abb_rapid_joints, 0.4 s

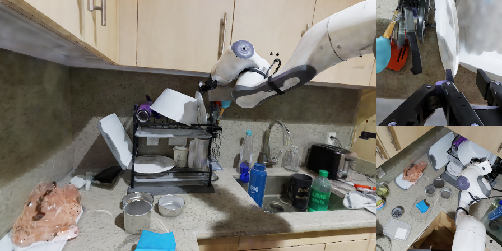R joints -26 4 4 -101 -61 163 59, 719 -280 493, 73 -55 -41, 56 82 -9, 35. Camera 189 502 494, 62 -77 -17, -77 -63 6
MoveAbsJ [-25.8,4.1,4.3,-101.4,-61.1,163.4,59.2], vmax, fine, tool0;
g_MoveTo 35.4;

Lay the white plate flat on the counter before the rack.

MoveAbsJ [-25.3,6.1,3.8,-99.7,-61.8,163.1,58.5], vmax, fine, tool0;
g_MoveTo 36.2;
